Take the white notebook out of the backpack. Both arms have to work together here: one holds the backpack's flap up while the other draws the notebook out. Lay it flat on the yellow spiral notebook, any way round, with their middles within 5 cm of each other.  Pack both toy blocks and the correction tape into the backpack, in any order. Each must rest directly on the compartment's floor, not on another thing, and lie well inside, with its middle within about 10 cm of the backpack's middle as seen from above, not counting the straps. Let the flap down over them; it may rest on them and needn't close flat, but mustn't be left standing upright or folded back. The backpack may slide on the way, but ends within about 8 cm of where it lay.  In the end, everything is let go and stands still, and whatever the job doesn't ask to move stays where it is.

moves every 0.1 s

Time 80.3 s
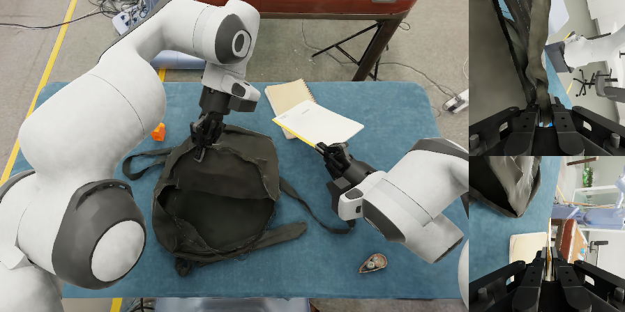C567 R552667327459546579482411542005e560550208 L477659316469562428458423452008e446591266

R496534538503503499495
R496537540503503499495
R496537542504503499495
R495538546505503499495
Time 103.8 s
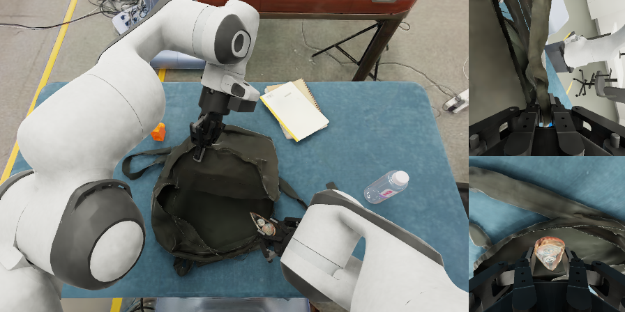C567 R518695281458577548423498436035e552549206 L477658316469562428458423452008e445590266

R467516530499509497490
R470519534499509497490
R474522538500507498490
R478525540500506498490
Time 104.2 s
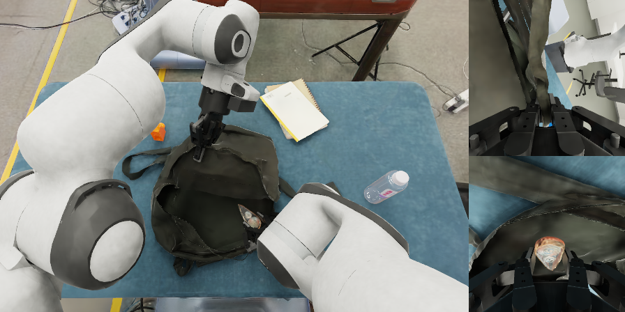C567 R509698286463577551417498444035e546551214 L477658316469562428458423452008e445590266

R485522533500503498490
R488522532500503498490
R489520530
R488518530501502499490
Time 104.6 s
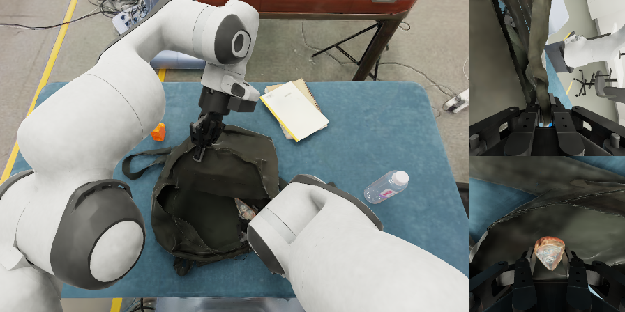C567 R507702292465578552416498447035e541554221 L477658316469562428458423452008e445590266

R489515526
R490515524
R492514523
R493514523502502500490e477513515
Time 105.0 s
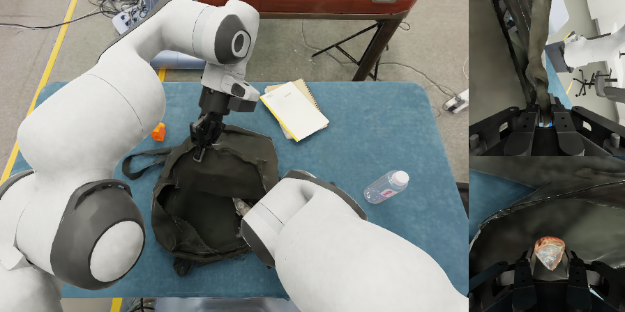C567 R505705294466579552416499446035e537556224 L477658316469562428458423452008e446590266

R495512521502502501490e477512512
R493513520
R492513519
R493513520
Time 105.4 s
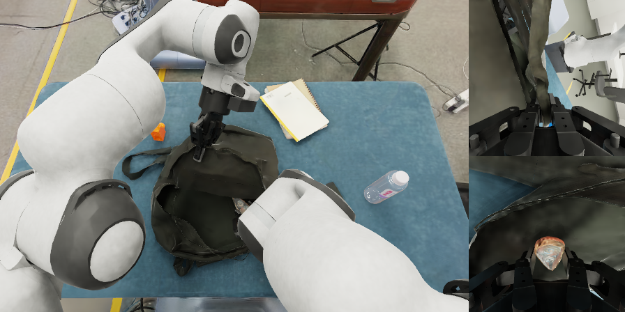C567 R505707296467579552415499448035e534558225 L477658316469562428458423452008e446590266

R495511519
R496509518
R496507517
R495506516
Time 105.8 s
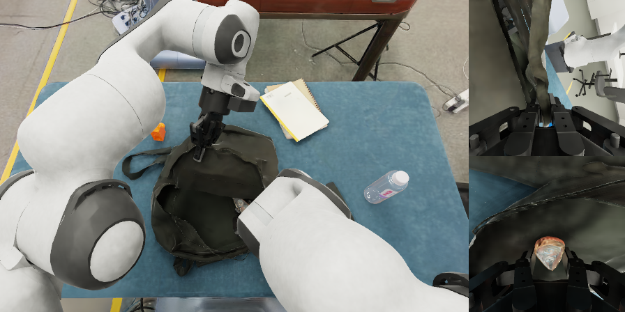C567 R505708296467579552415499448035e532559226 L477658316469562428458423452008e446590266

R495505516e487507506
R495505515
R495505512
R496505508
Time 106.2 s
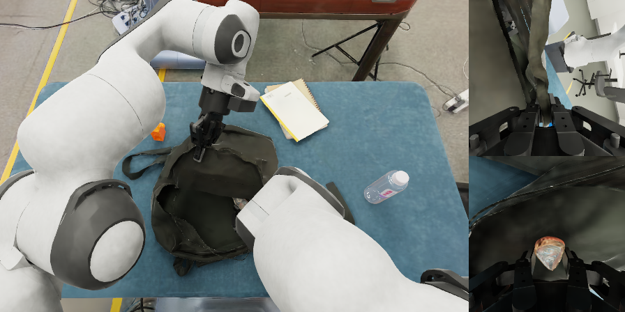C567 R504708300466578553415499448035e530560227 L477658316469562428458423452008e446590266

R498504504
R500501502
hold
R501498499
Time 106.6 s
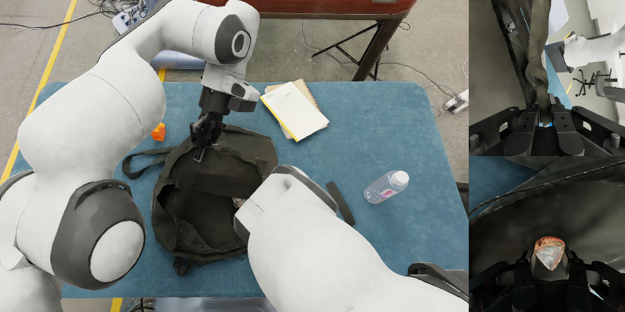C567 R503709301466578553415499448035e529561228 L477658316468562428458423452008e446590266

R501498498
R501498498
R500498498
R500498498
R500498498
R500498498
R501498498
R501498498500500500515
R501498498500500500515
R501498498500500500515
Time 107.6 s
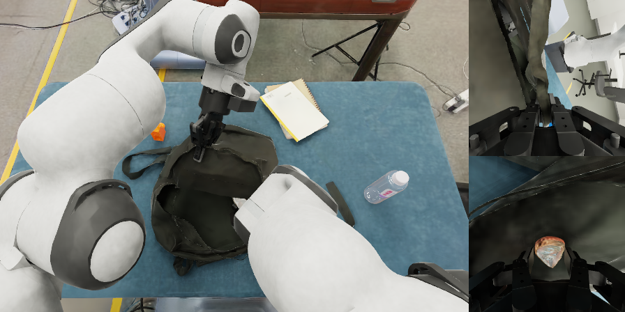C567 R503710301466578553415499448045e529561228 L477658316468562428458423452008e446590266

R501498498500500500510
R500498499
hold
hold
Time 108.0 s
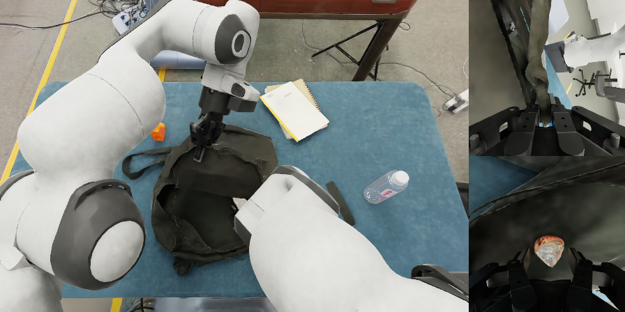C567 R503709300466577553415499448050e529560227 L477658316468562428458423452008e446590266

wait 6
R503495494
R505490488499500499500
R508484481
R509479478
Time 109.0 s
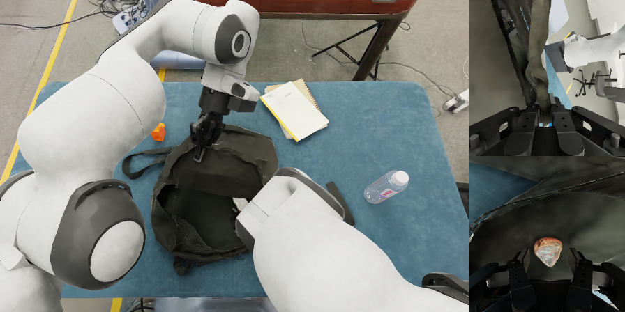C567 R505707297467578552415499448050e532559225 L477658316468562428458423452008e446590266

R514474472501498500500
R519470466503496501500
R523468462504495502500
R525465459505493504500
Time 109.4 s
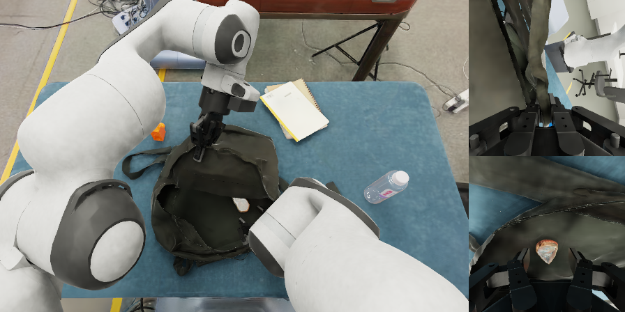C567 R510701289465578552416499445050e541553217 L477658316468562428458423452008e446590266

R524466464505493508500
R523467469505494511500
R521471480503497517500
R517475488502499522500
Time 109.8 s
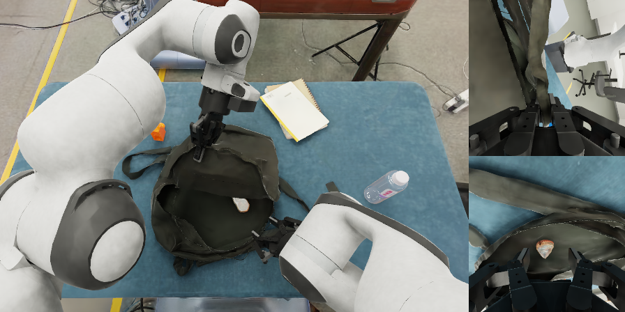C567 R517694280455574550421493440050e556549206 L477658316468562428458423452008e446590266

R515480495500500526500
R514483498499501528500e540502483
R514485500498502529500e530503491
R513486501497502529500
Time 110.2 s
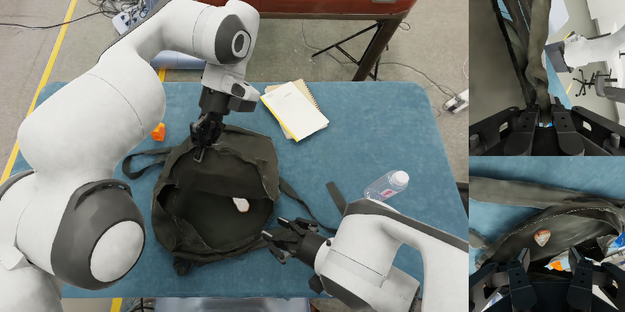C567 R523690279437561548426471439050e567549202 L477658316468562428458423452008e446590266

R512487501497501529500
R514488503496501528500
R518492504495502527500
R521495504494501526500
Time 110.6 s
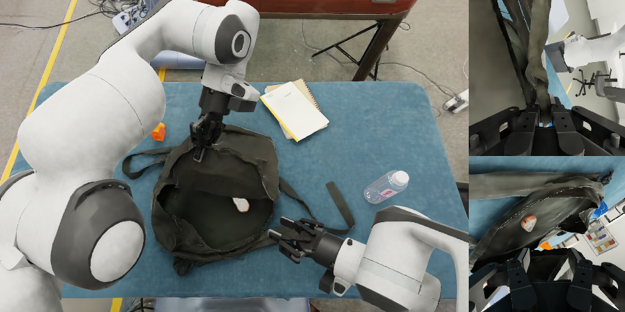C567 R525684279421540547438448441050e568550206 L477658316468562428458423452008e446590266

R522499510495500524500
R524503517496499523500
R520509515496498514500
R517516515496497510500
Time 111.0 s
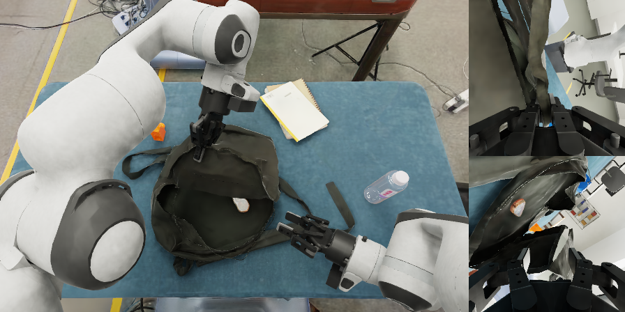C567 R529681282415522548451435442050e556554223 L477658316468562428458423452008e446590266

R511516515497497507500
R508511517498497507500
R509509518499499507500
R509507519500500507500
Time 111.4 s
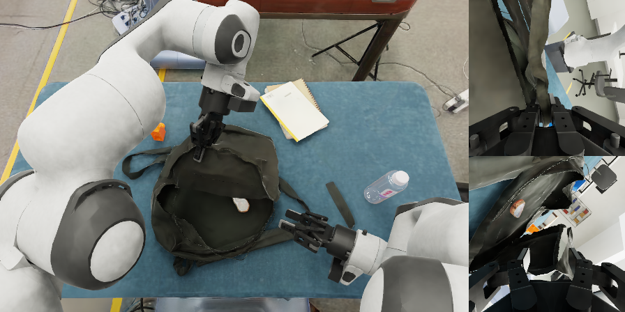C567 R530682284412516544458431442050e549560235 L477658316468562428458423452008e446590266

R509506518500501507500
R508506518500501506500
R508506518500501506500
R507506515500501504500
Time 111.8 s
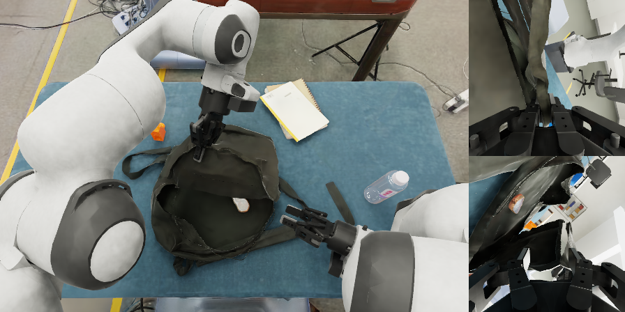C567 R530682287411512544462429441050e548564241 L477658316468562428458423452008e446590266

R506506513500501503500
R506506510
R505505509
R505504509
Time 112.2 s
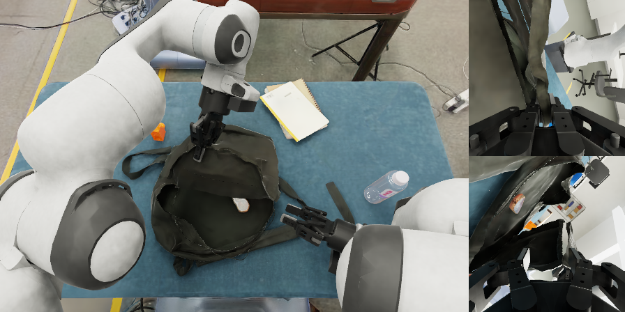C567 R531683288411511544462428441050e547565243 L477658316468562428458423452008e446590266

R505504509
R505504508
R504504505
R502503503
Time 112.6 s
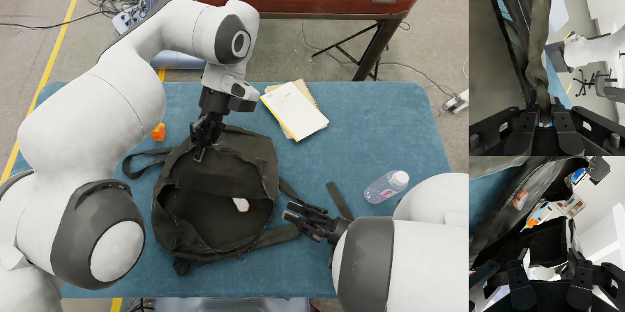C567 R532684290411510545463428442050e547567245 L477658316468562428458423452008e446590266

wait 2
R499498500
R499497500
R499497500
R499498500
R499498500
R499498500
R499498500
R499498500
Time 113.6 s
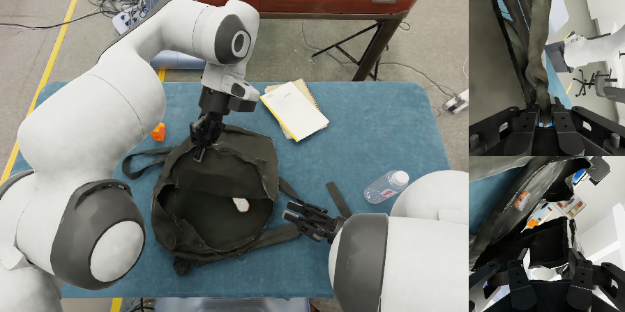C567 R532684290411510545463428442050e547568246 L477658316468562428458423452008e446590266

R488498502501498501535
R478498505501496501535
R468499507501495501532
R463500508501493501523
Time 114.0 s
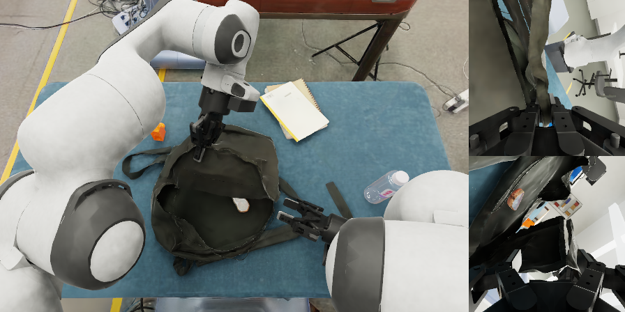C567 R526683291410507543466428440075e546567245 L477658316468562428458423452008e446590266

R461501509500491500514
R463503509499490499505
R474504507499492498500
R479506506499493497500
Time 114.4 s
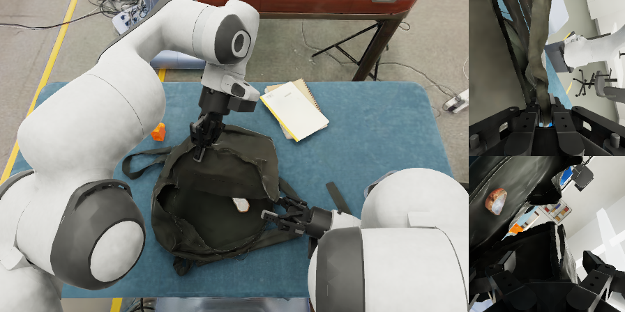C567 R516682293406505535473428437085e542568245 L477658316468562428458423452008e446590266

R482507506499494497500
R484507505499494496500
R484508505499494496500
R489508503499496496500
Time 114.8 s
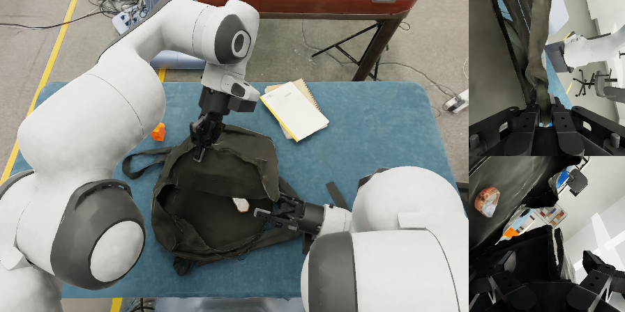C567 R511682294405505530476428435085e540568245 L477658316468562428458423452008e446590266

R492505503499497497500
R494502502499497497500
R496498502499498497500
R497495502499498496500e507489487
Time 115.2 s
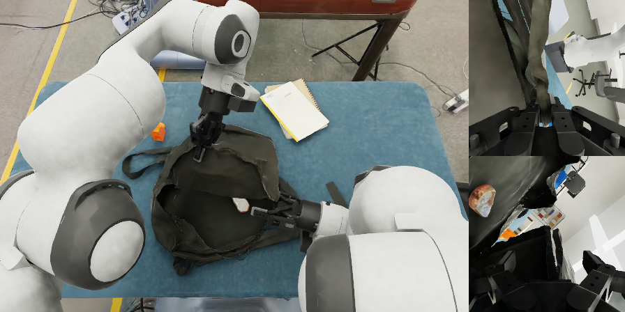C567 R510681295404505528477428435085e540568244 L477658316468562428458423452008e446590266

R498497501499498496500
R499499499499498496500
R499501497499498497500
R500504495499498497500
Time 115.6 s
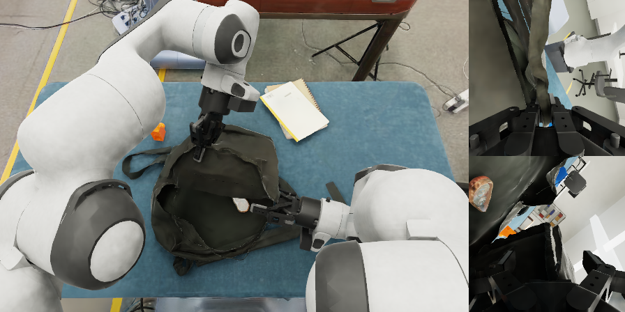C567 R509679296404505529477428435085e541566242 L477658316469562428458423452008e446590266

R500505494499498497500
R500505494499498497500
R500504495499498497500
R500502497
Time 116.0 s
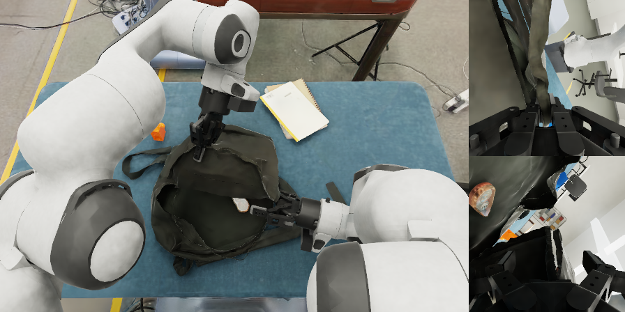C567 R509680295404508527476428435085e541566242 L477658316469562428458423452008e446590266

hold
hold
hold
hold
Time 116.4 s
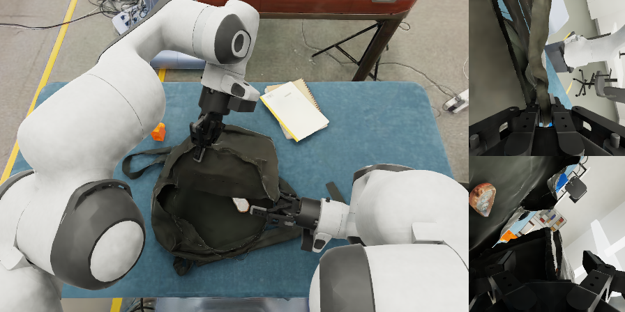C567 R509680295404508526476428435085e542565241 L477658316469562428458423452008e446590266

hold
L500500500499500499540
L500500500499500499540
L500500500499500500540
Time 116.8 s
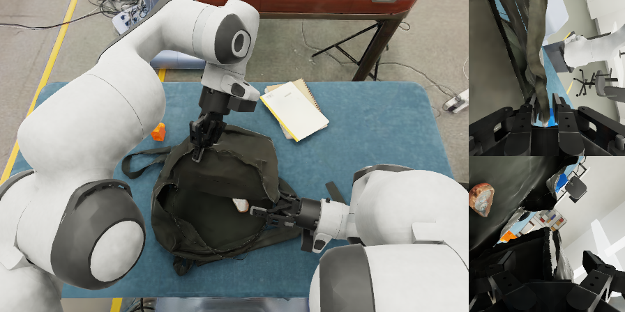C567 R509680295404508526476428435085e542565241 L477658316469562428457423453023e446591266

L500500500499499500540
L500500499499499501540
L500500499499500501540
L500500498499500501540
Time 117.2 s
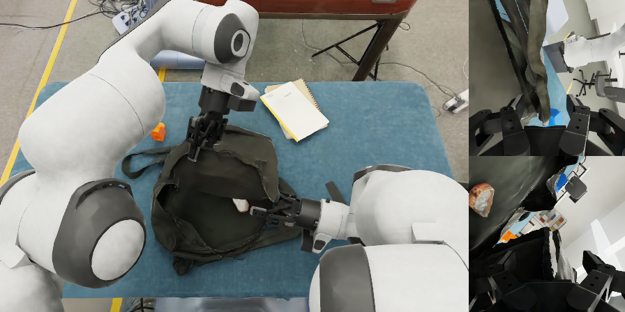C567 R509680295404508526476428435085e542565241 L477659316469561427457423453058e446591266

L500499499500500500531
L501499499500500500522
L501499499500500500513
L501499499500500500505
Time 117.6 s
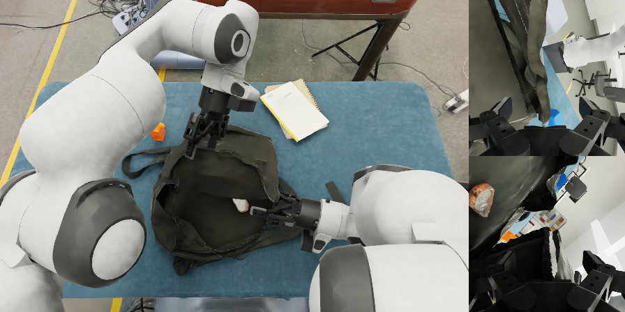C567 R509680295404508526476428435085e542565241 L477659316469561427457423453084e446591266

hold
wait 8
L498495502508500499500
L495491504516500497500
L492486506523500496500
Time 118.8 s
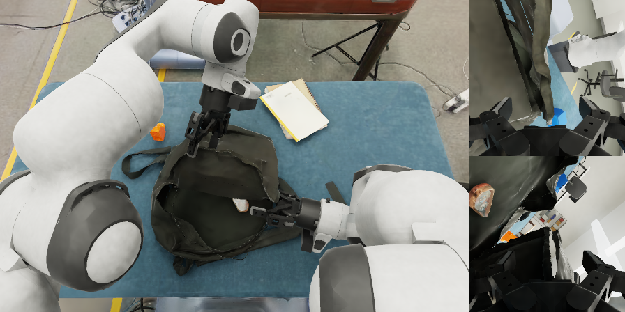C567 R509680295404508526476428435085e542565241 L478658318471567432455427448084e444588264

L486481503526500496500
L474476503527500497500
L465476503528500497500
L458479503527501497500
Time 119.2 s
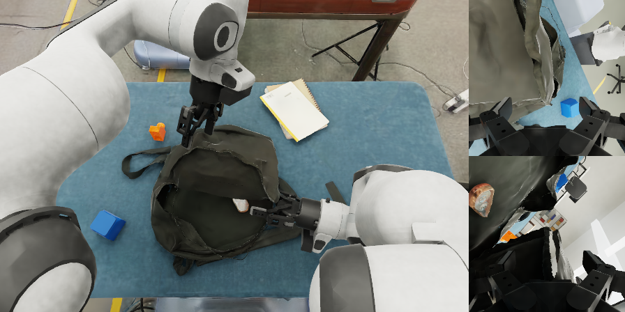C567 R509680295404508526476428435085e542565241 L475651324476584451453446430084e438572253

L453482502526504497500
L451490494522509496500
L452497488519513496500
L453506478514518496500
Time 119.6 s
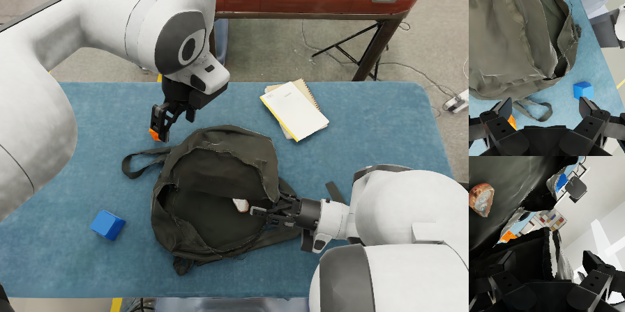C567 R509680295404508526476428435085e542565241 L464646326478594472446465424084e434559236

L453513472512522497500
L453517468510524497500
L453517467510526497500
L452516467510526497500
